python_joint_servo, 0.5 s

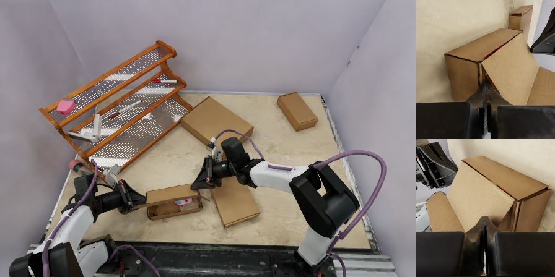R joints 38 103 53 10 -44 54, 235 52 90, 0 88 -47, 8 -47 -88, 0. L joints 20 59 15 -18 58 -21, 188 214 61, 51 -72 -48, 13 -49 86, 0. Camera -89 -3 856, 56 1 -83, 3 -100 0
right.servo_j([0.657, 1.806, 0.924, 0.174, -0.769, 0.946])
right.gripper.move(0.000)
left.servo_j([0.356, 1.036, 0.262, -0.318, 1.012, -0.365])
left.gripper.move(0.000)

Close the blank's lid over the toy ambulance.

right.servo_j([0.665, 1.800, 0.905, 0.195, -0.761, 0.950])
left.servo_j([0.660, 1.177, 0.515, -0.951, 1.049, 0.244])
